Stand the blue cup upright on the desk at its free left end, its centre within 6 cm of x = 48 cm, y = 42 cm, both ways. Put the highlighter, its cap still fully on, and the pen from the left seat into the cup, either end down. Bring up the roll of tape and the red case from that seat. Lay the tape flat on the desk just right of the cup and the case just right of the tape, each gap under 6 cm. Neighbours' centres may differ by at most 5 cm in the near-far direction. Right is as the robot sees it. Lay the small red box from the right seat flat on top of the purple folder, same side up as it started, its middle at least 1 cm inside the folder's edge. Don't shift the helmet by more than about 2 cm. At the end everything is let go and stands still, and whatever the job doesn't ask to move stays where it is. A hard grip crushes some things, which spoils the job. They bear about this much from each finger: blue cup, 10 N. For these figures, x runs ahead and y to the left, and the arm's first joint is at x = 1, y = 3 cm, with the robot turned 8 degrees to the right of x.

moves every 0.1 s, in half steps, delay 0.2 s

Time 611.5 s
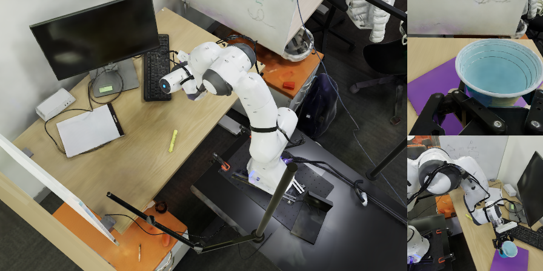C562 R497900563550550570581500442082e519775465

R500502504
R500502504
R500502504
R500502504
R500502504
R499504503
R499504503
R497504504
R496504502
R496504502
R496502502
R497502504
R497500504
R497500504
R479500479500494500500
R459498453500490500500
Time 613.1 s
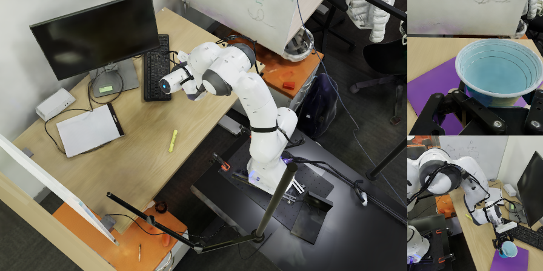C562 R497901563551550570581500442082e518775465

R432496416500480500500
R414494384500474500500
R408486365501468502500
R411474356503464501500
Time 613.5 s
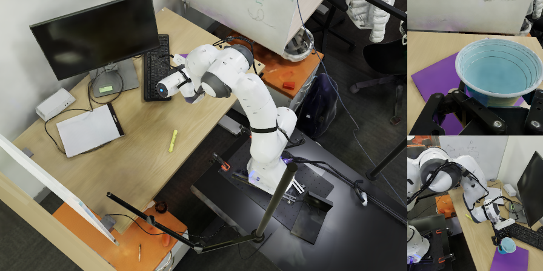C562 R490902558546551573585499447082e517775462

R416468357503462501500
R421464358503460501500
R425466361504458503500
R426468360504456503500
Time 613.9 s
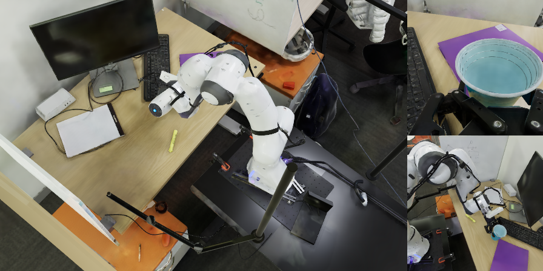C562 R475903540535551579592499460082e514773455

R428470359504454503500
R428472359504452503500
R430474358504450503500
R431476360504450503500
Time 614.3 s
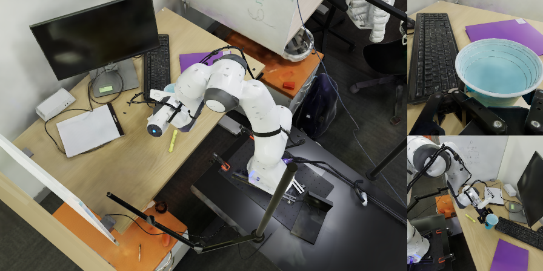C562 R459901516515551585599499483082e515769445

R433476359504450503500
R434478357504448503500
R435478356504446503500
R436478353502446504500
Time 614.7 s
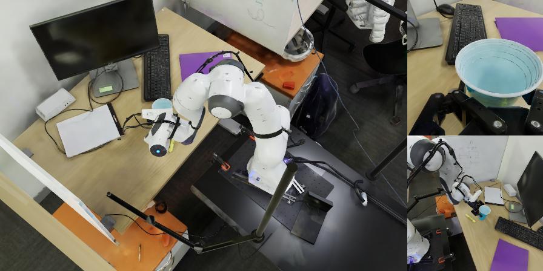C562 R446901494493551586600499508082e515768438

R440480351502446504500
R442482350500446504500
R444484347499444503500
R446488346497444504500
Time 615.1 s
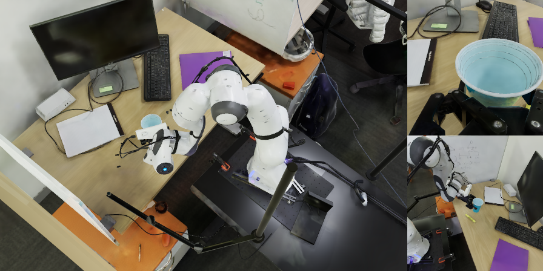C562 R435900474474550582595498531082e515767433

R450492344496442502500
R452496343496442502500
R457506345496444502500
R461514345498446501500
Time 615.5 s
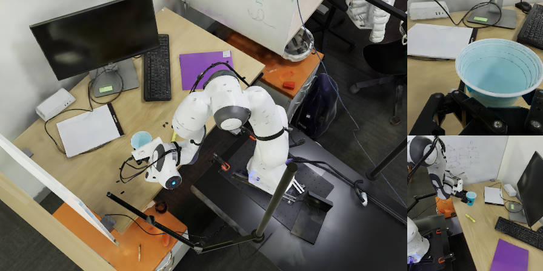C562 R424900448449550570581499559082e515767427

R468528364498452501500
R472538380496458500500
R479556417496470500500
R485572443495478498500
